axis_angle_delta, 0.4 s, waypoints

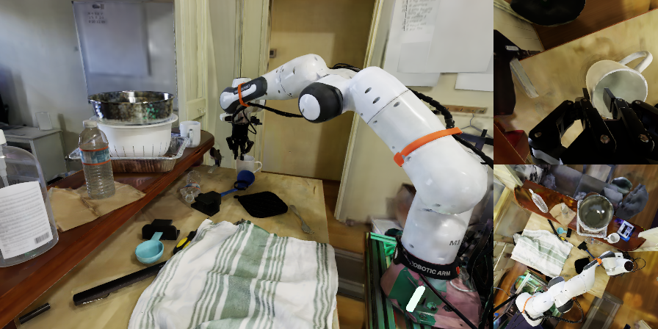R 659 -396 95, -1 0 -100, -98 18 1, 30. Camera 226 639 507, 33 -87 -37, -93 -37 5

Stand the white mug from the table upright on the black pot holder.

position: 0.5 -0.3 -0.4; rotation: -0.24 -0.34 0.91 0.3; gripper: 0.0
